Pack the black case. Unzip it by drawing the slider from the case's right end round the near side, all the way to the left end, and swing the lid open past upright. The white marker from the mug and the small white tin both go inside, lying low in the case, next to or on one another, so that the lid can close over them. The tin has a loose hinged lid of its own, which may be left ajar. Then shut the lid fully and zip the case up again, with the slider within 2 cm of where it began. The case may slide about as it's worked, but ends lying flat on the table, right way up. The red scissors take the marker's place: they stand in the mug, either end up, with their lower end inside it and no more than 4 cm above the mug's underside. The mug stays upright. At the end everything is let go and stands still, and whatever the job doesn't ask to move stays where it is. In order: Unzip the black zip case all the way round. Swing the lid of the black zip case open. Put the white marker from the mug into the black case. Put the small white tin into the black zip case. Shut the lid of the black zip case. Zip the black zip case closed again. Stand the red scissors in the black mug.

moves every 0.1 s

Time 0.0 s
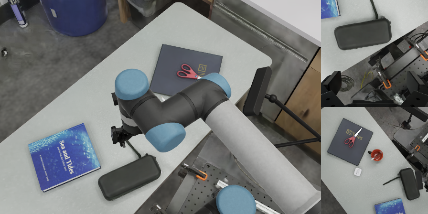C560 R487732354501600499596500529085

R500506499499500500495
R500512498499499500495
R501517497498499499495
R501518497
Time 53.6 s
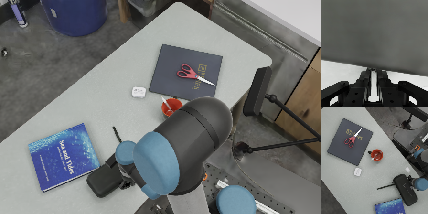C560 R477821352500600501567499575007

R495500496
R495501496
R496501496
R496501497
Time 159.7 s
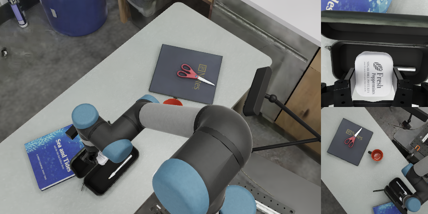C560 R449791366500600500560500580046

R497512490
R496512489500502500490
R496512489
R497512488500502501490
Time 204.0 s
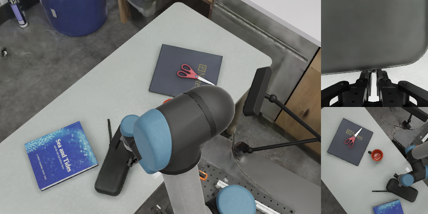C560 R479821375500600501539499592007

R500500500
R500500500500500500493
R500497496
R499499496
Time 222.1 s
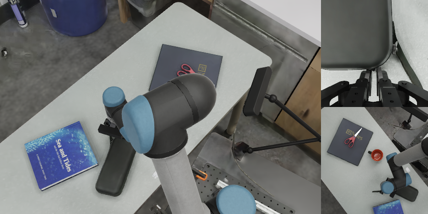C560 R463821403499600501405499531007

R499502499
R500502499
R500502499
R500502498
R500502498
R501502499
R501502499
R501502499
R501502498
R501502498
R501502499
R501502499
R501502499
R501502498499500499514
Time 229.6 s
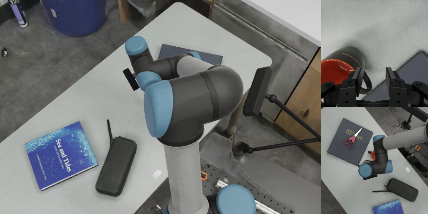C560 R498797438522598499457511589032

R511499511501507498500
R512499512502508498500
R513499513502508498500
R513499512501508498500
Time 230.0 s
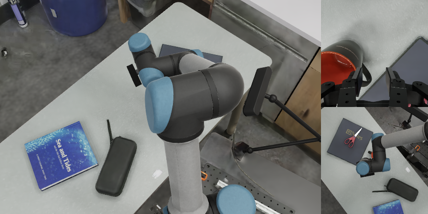C560 R503797442524597498466510593032

R511499511501507498500
R510499510501507498500
R511499511501507497500
R513499513501508497500
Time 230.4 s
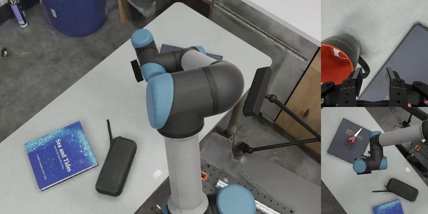C560 R506797445526596496474511596032

R513500513501508498500
R513499512501508498500
R511499510501506498500
R511499510501506498500
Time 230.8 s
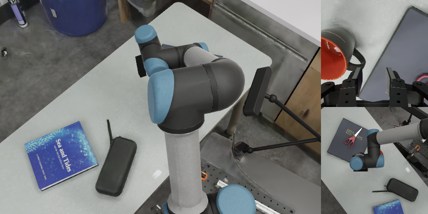C560 R511797449528596495483510598032

R511500511501507498500
R513500513501509498500
R513499512501509497500
R513499512501508497500
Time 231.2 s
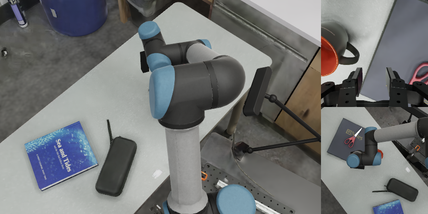C560 R515797453530595493494510599032

R510499510501506498500
R510500510501506498500
R511500510501507498500
R513501512501508498500
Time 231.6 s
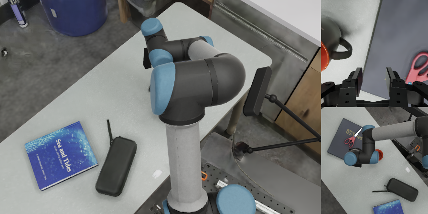C560 R519797456532594491502509600032

R513501512501508498500
R513501512501508498500
R510500510501507498500
R510500510501506498500
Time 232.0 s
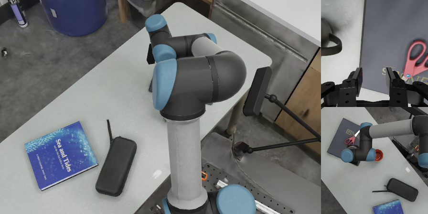C560 R522798460533594489512508599032

R511501511501506498500
R513501512501507497500
R513501512501508497500
R513501512501508497500
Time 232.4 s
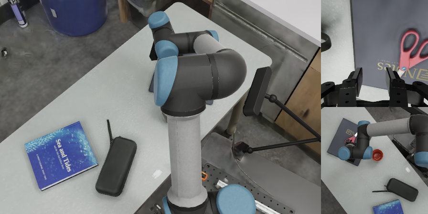C560 R527799464534593487520507598032

R512501511501507498500
R512502511501507498500
R512502511501507498500
R512502512501508498500
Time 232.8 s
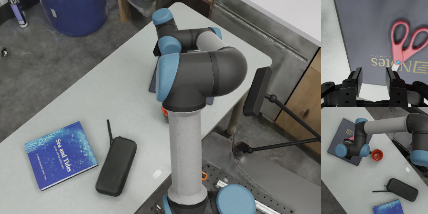C560 R531799468535592484529505595032

R511502510501507498500
R510502509501506498500
R509501508501505498500
R509501508501505498500
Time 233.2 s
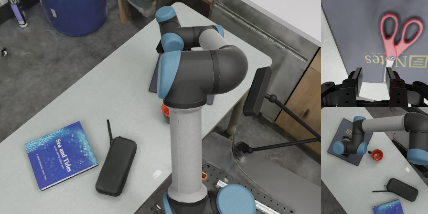C560 R534800470536592483536503593032

R506500506501504499500
R506501505501503499500
R505500505500503499500
R506501506500503499500
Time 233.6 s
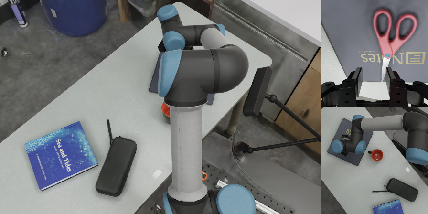C560 R536801472536591481540503591032

R505500506500503499500
R505500505501503499500
R505500505501503499500
R505500505
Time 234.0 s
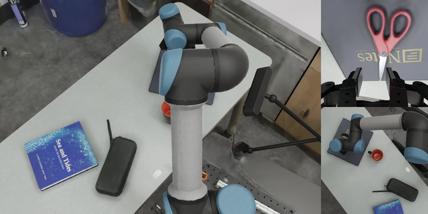C560 R537801474536591481544502590032

R504500504501502499500
R503500504
R503500503500502499500
R503500504500502499500
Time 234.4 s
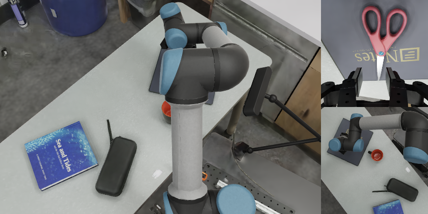C560 R538801474536591480545501589032

R503500503
R503500503
R503500503500501500500
R503500503501502500500
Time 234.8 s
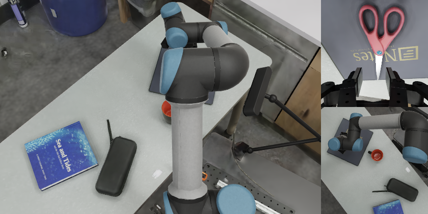C560 R539802475536591479547501588032

R503500503
R503500503501502499500
R503499503
R503499503
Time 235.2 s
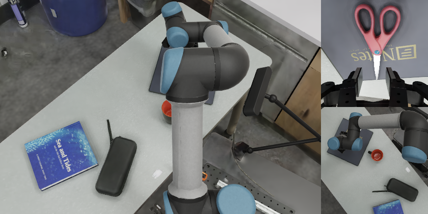C560 R540802476536591479549500587032

R503500503500501499500
R502500503
R501500502
hold
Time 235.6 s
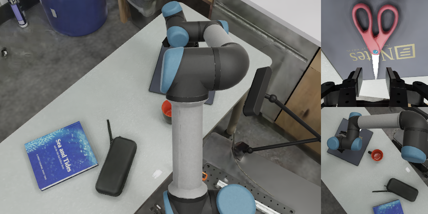C560 R540802476537591479549500587032

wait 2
R503505499
R505510498
R507514496
R507514496
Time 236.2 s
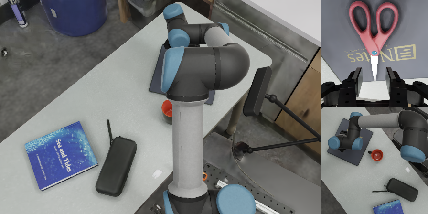C560 R542805476537591479549500587032

R506513496
R505512497
R505511496
R505511496
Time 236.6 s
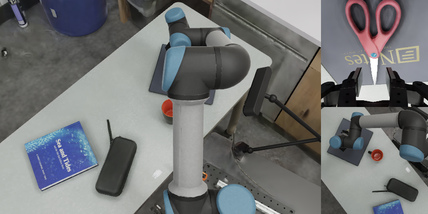C560 R544809475537591479549500587032

R505510496
R504510497
R504509497
R503507497
